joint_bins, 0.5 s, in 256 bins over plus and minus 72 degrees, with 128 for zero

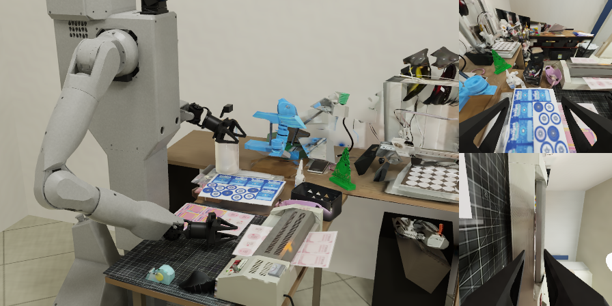R joints 3 -44 57 95 43 -32 -39, 432 -147 66, 97 23 0, 0 0 100, 31. L joints -52 4 4 -143 6 22 1, 319 240 265, 93 -3 -37, -3 -100 1, 89. Camera 955 -1659 933, -32 88 -34, 94 34 0

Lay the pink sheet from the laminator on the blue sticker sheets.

131 123 124 129 126 133 126 88 128 128 128 128 128 128 128 253
